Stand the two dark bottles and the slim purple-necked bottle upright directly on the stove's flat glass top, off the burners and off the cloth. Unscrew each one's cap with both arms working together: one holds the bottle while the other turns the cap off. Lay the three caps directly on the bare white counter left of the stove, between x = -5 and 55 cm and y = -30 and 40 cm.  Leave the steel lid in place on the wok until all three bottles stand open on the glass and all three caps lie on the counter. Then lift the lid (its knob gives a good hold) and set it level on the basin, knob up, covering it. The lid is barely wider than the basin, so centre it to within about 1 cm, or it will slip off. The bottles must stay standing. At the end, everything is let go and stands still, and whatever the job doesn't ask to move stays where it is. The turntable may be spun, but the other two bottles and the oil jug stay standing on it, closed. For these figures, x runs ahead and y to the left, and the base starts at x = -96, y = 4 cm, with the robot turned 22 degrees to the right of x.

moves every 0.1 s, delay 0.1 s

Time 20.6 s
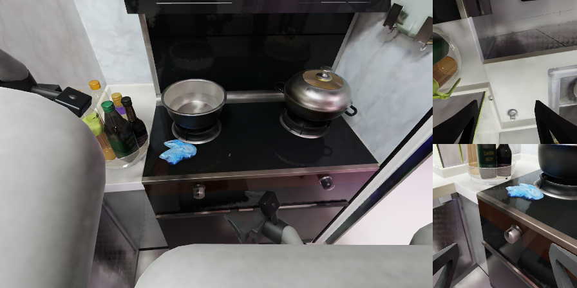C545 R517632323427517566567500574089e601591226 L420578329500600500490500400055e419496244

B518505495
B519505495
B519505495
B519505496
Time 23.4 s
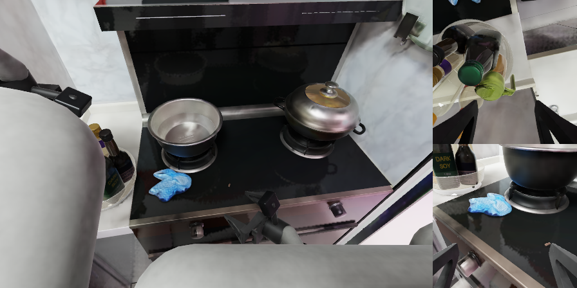C546 R516633325426517565566500575089e601592229 L419579330500600500491500400055e419497245

B519503495
B519503495
B519503495
B519503495
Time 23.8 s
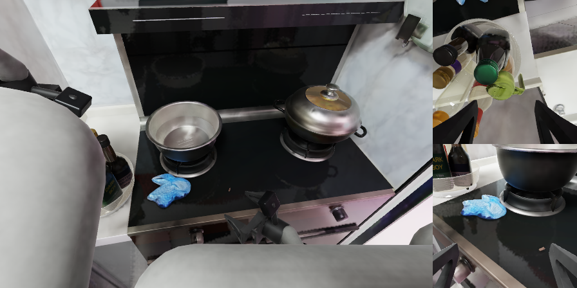C546 R513636322426517565566500575089e598595226 L417582328500600500491500400055e416500242

B519503496
B519503496
B514502497
B509501498
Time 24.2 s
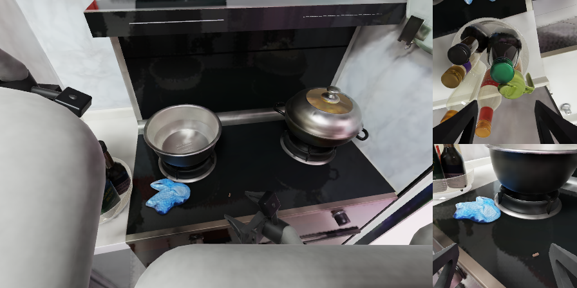C545 R511632326427517566567500575089e595591229 L415578332500600500490500400055e414496246

hold
hold
hold
hold
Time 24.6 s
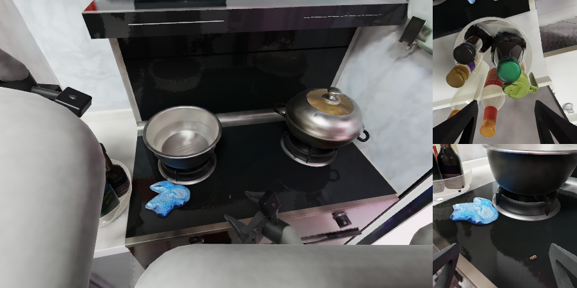C545 R517633326425517564565500576089e604592232 L421579330500600500493500400055e422497245

R503498500500498500500 L500503500500499500500
R506496500500496500500 L500507500500498500500
R508495501501495500500 L500517498500496500500
R508494501501496500500 L500528497499493500500
R504496500e511490510 L501535496499494500500
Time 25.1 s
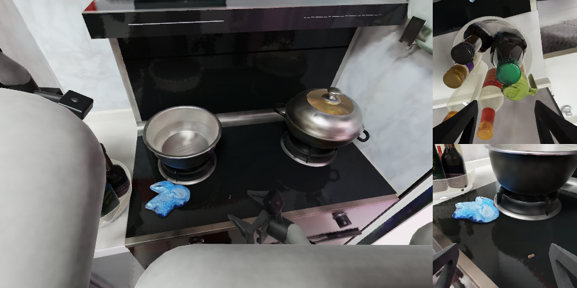C545 R520633327422517561562500579089e606590234 L420582330500600500498500400055e422498245

R501498499e508492510 L502535498500496500500
R501498501 L501528498
L500522500
L500515501
